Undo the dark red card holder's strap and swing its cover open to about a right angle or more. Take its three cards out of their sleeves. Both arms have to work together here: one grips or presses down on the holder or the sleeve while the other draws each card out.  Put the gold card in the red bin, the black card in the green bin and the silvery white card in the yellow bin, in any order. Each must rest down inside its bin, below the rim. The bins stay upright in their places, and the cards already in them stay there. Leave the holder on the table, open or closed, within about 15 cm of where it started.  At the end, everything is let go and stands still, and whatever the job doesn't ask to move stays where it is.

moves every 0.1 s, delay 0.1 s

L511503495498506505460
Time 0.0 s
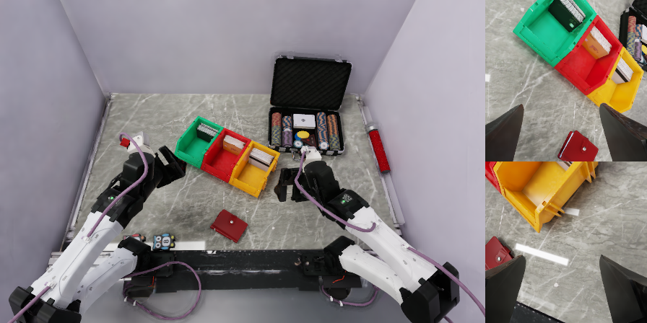C559 R537707350464563569593526525084 L447690358515550585587453512085

L522505490496512510460
L533509486494517515466
L534508486494519518493
L532505488497517519495
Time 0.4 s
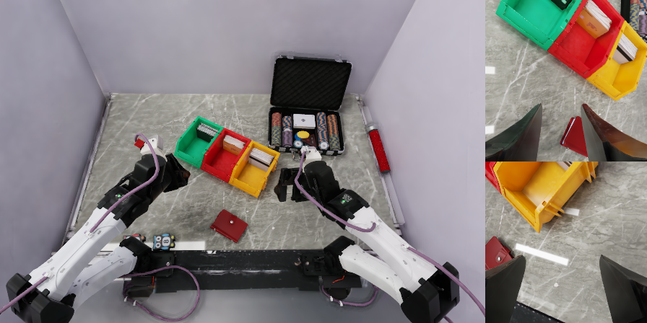C559 R537707350464563569593526525084 L455695354523558578592460502043

L531504488498516518500
L520501492500511514500
L519502493501510513500
L522503493501510512500
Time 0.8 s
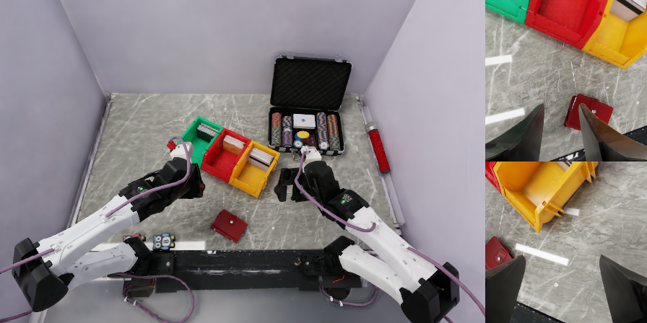C559 R537707350464563569593526525084 L466701348528568568596475486040

L523504494501509512500
L529508492501511512500
L528509492501509511500
L531510492502510511500
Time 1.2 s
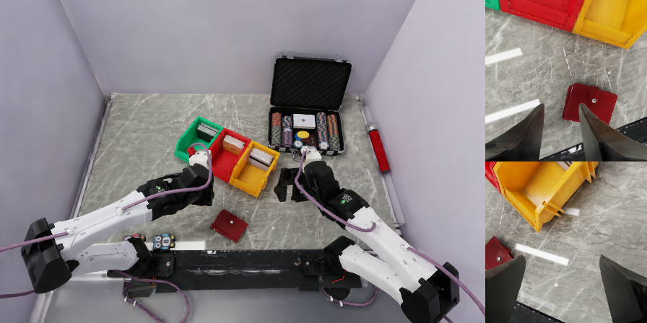C559 R537707350464563569593526525084 L474706344528573562596485474040

L524503496503507507500
L524503497503505505500
L528503498504505504500
L536508495503506505500
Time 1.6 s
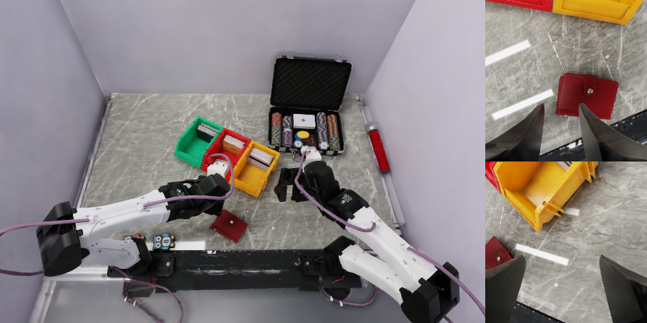C559 R537707350464563569593526525084 L481713339526578556593494464040

L531505497503505503500
L530506498503503501500
L530504499504501500500
L533506498504501500500
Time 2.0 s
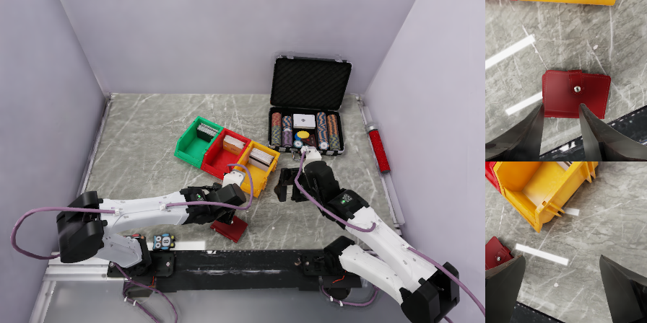C559 R537707350464563569593526525084 L489719334525582552590500457040

L530505498504501499500
L520504503505499498500
L513502508505498496500
L511503509505498496500
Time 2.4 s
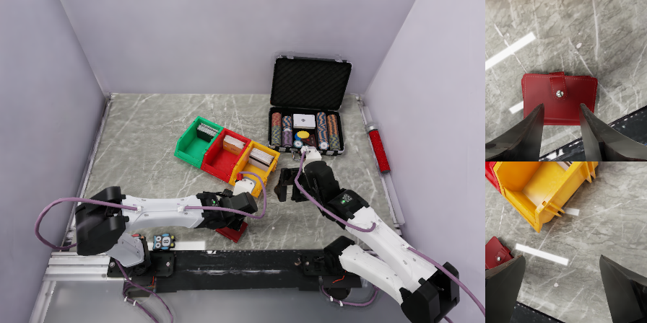C559 R537707350464563569593526525084 L495724331525583550588502453040

L508506507505498498500
L504510506504498499500
L501511504504498501500
L500510504504498500500
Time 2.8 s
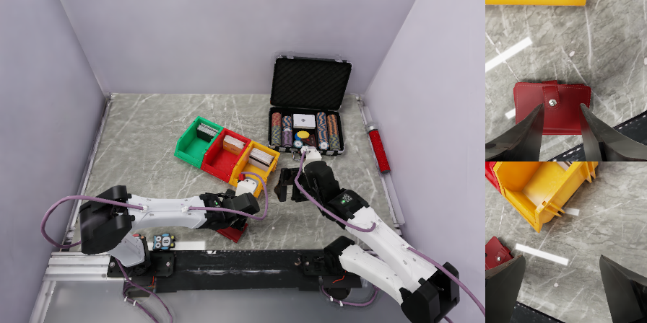C559 R537707350464563569593526525084 L498726332527581551588500453040

L501508504504498500500
L501508505504498500500
L501505505504498500500
L500503505503498500500
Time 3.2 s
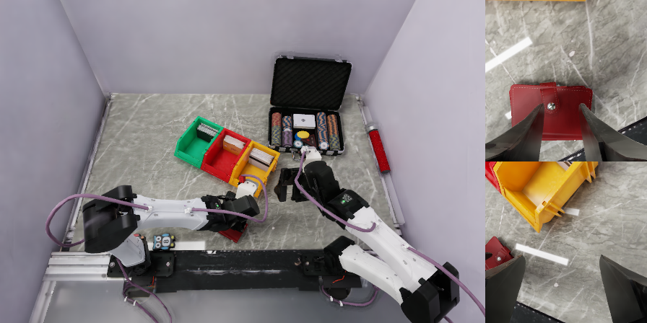C559 R537707350464563569593526525084 L498729332527581551588500453040

L499500505503498500500
L499500505503498501500
L498500504503498501500
L498500504503498501500
L499499504503498501500
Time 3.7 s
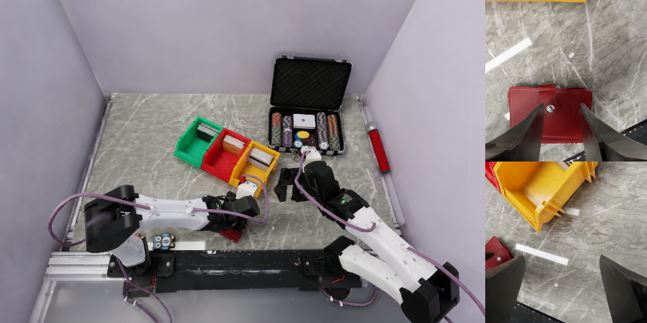C559 R537707350464563569593526525084 L498730332527581552588500453040

L499500503502498501500
hold
hold
hold
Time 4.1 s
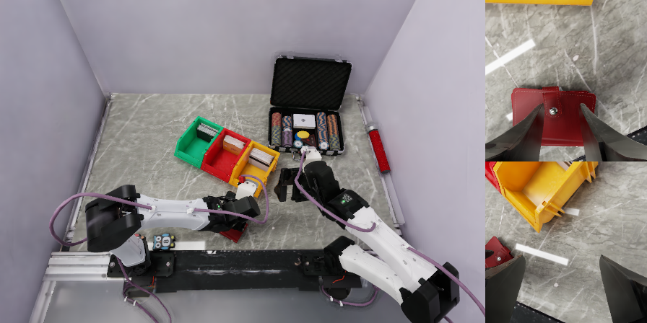C559 R537707350464563569593526525084 L498730333525580554589502455040

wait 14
L496503498
L492506497500501499500
L488509497
L487512496
L490510497
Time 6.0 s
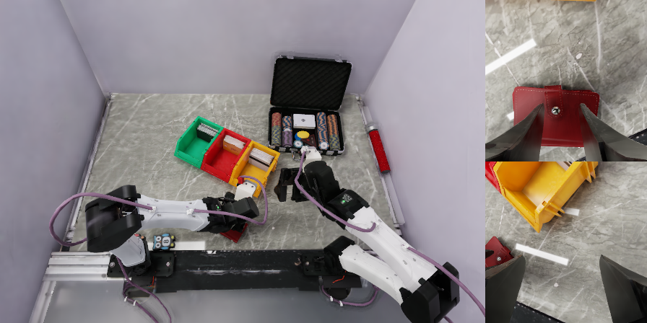C559 R537707350464563569593526525084 L496732333524580554589503455040

L494507498
L496505499501501497500
L496507499
L497508499
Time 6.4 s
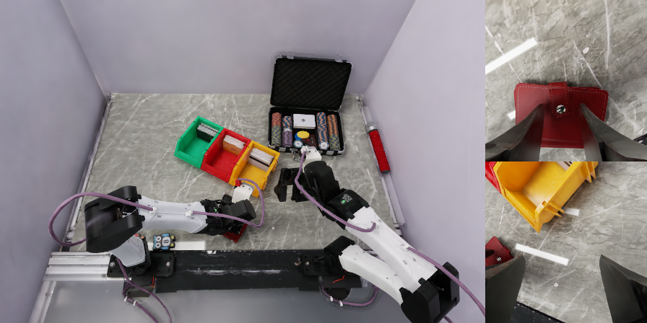C559 R537707350464563569593526525084 L494734332524580554589503455040

L498507499
L497506499
L497505499
L495506499
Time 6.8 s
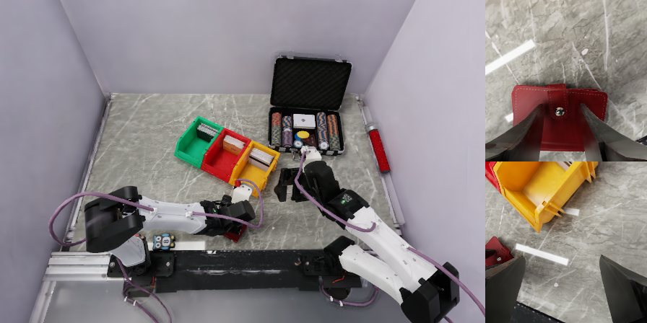C559 R537707350464563569593526525084 L495735332526580555589501455040

L495505499
L495506498
L495504499
L497503499
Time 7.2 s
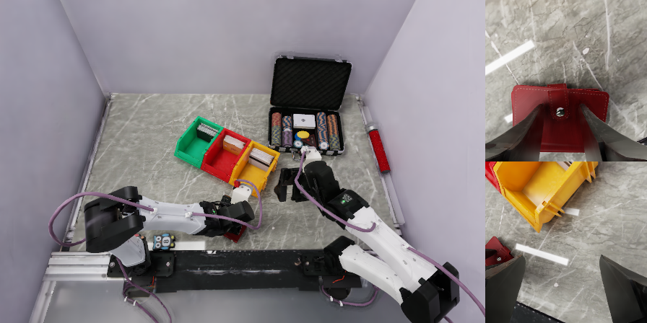C559 R537707350464563569593526525084 L495735332526579555589501455040

L497503499
L497503499
L497503499
L497503499
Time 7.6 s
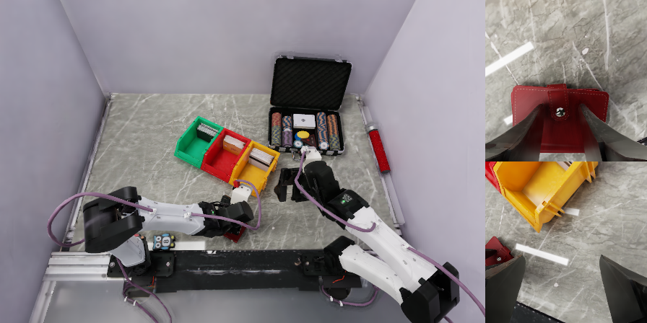C559 R537707350464563569593526525084 L495735332527579555589501455040

R499500493504495496460 L497503498499501502469
R498500486509490492460 L497503498499501502469
R497501480513485487460 L497503498499500502477
R498502478515483484460 L496500497499500502490
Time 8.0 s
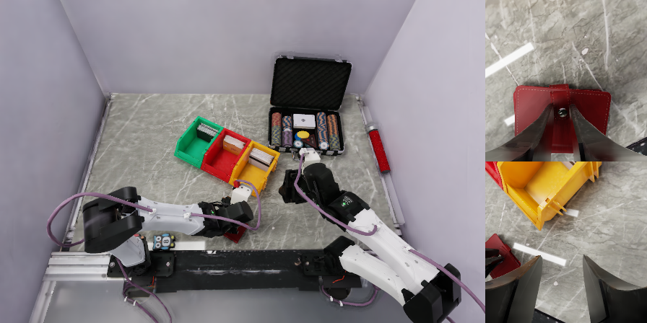C559 R535706347462562569592523530045 L495735332528579555589501454020

R499504481516484482460 L496500498499500502490
R500506483516485481473 L496500498499500502490
R500508484517486481500 L496496499
R500506486518486481500 L497492499
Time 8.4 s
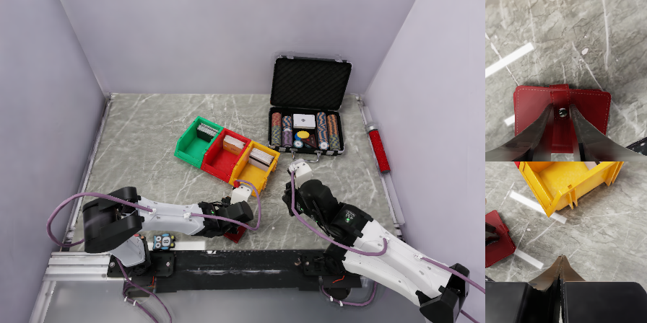C559 R532706339455556569586506551000 L495735332528579555589501454020

R499505488518486482500 L498488499
R498505489519487482500 L499485499
R497505490519487482500 L501482500499506501490
R495504490520487483500 L504479502499511500490
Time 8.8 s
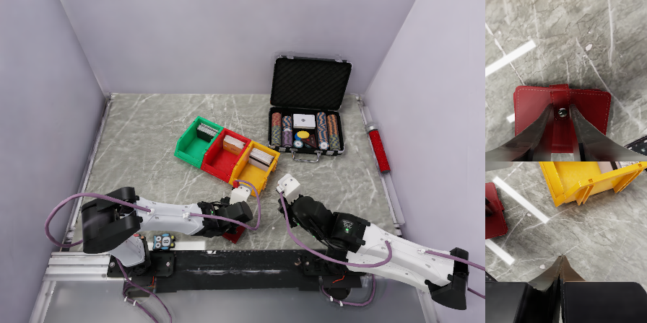C559 R529709333451554568574485565000 L493735332526580555589503454020

R493502493520487485500 L506479502500518498490
R491502494520487485500 L507479504500522497490
R489502495520487486500 L507483504501525497490
R487502494520486486500 L506488502501527497490
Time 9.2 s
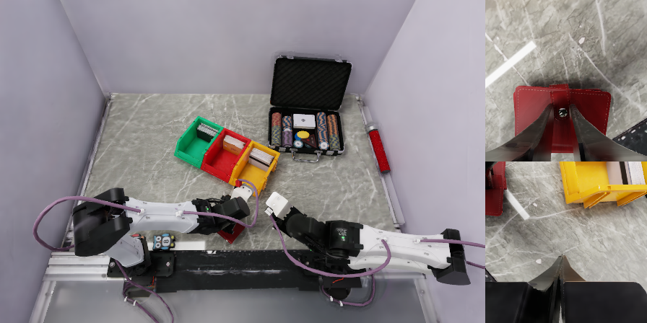C559 R526712328447552567557464573000 L493732331533581549581503441020

R486502494521486487500 L507491501500528497490
R485502494521486487500 L509490501500529496490
R484502495520485487500 L511489502501529495490
R483501495520485488500 L511489502501530494490
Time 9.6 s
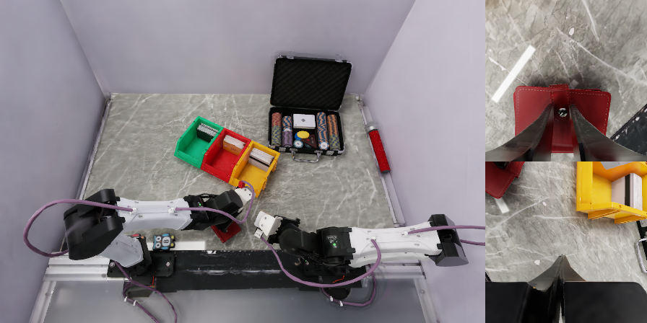C559 R523714324443550565540447575000 L491732331541583539566503425020

R482501496520485488500 L510490501501530494490
R480501494520484489500 L510490501501530494490
R480501495520484489500 L511492501501525494490
R479501495519483489500 L511494500501521494490
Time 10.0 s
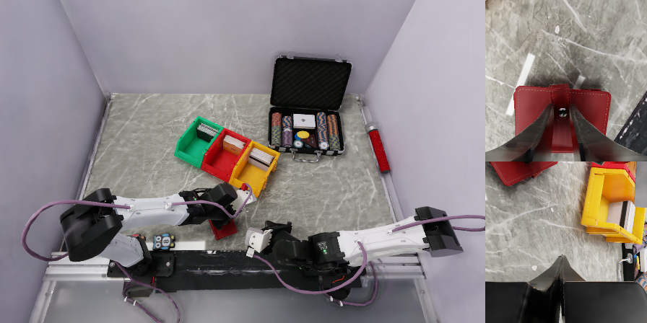C559 R518718322440549563517431570000 L491732331549583526545501411020

R479500496519483489500 L511497500501514494490
R478500495519483489500 L510500501501509495490
R477502494518482489500 L509500502501505495490
R476503494518481489500 L509498503500503495490
